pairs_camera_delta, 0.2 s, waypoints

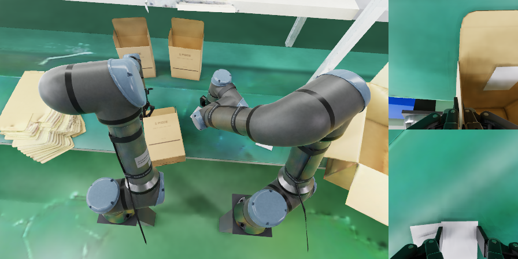R 79 -82 1113, -10 40 91, 73 65 -20, 52. L -245 -28 1033, 12 95 30, 98 -16 11, 3. Camera 955, 2 -47 -88

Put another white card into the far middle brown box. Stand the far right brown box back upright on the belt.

R: position x=+6 y=-8 z=-21 rotation rx=+0.0 ry=-0.6 rz=-1.2 grip=-10 | L: position x=+22 y=-21 z=-17 rotation rx=+5.9 ry=-0.4 rz=+1.1 grip=-3
